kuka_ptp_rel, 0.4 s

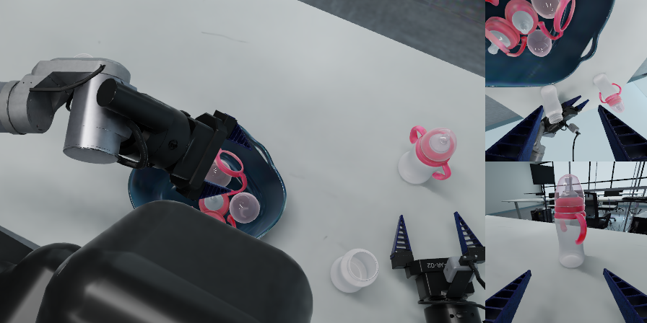R joints -15 -56 56 -68 137 48 104, 426 -285 69, 86 49 -8, 49 -87 -3, 102. L joints -39 66 -35 -135 70 62 -61, 319 62 208, 25 -51 -82, 95 -4 32, 75. Camera 90 -62 1037, 28 14 -95, 44 -90 0

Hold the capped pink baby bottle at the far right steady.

R: PTP_REL {A1 1.12, A2 1.56, A3 -2.74, A4 -2.58, A5 -2.75, A6 -4.75, A7 -4.97}
R: GRIP(103.4)
L: PTP_REL {A1 1.26, A2 -0.14, A3 1.22, A4 -0.02, A5 -0.33, A6 -0.79, A7 0.75}
L: GRIP(76.4)
